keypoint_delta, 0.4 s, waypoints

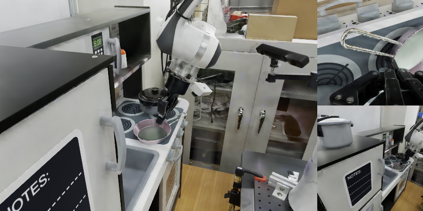R 6 437 733, -41 90 -18, -41 -36 -84, 4. Camera 464, 0 46 89, 100 0 0

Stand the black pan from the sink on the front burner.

R502499501498498495502502503
